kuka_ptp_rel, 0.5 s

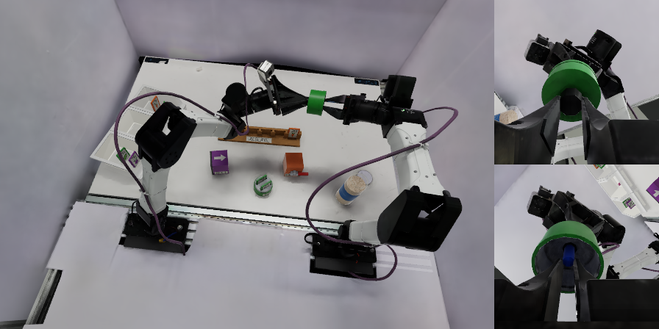R joints -4 77 69 -34 -56 91, 329 -166 312, 46 79 -40, -69 4 -72, 11. L joints -37 114 69 65 36 -90, 343 -111 303, 26 -93 27, -26 21 94, 24. Camera -198 5 891, 47 3 -88, 11 -99 2

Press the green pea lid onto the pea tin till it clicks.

R: PTP_REL {A1 -0.05, A2 0.03, A3 -0.01, A4 -0.02, A5 -0.03, A6 -0.04}
R: GRIP(0.0)
L: PTP_REL {A1 0.05, A2 -0.01, A3 -0.03, A4 -0.01, A5 0.06, A6 -0.02}
L: GRIP(0.0)
